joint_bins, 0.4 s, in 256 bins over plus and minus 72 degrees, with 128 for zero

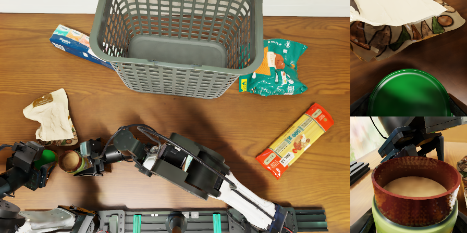R joints 62 144 71 66 -40 -5, 173 297 42, -20 97 -11, 98 20 1, 66. L joints 66 97 38 -36 41 94, 185 407 20, 58 -29 -76, -45 -89 1, 65. Camera 61 29 788, 33 -4 -94, -2 -100 3

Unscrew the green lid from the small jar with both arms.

128 128 128 128 128 128 75 128 128 128 128 128 128 70
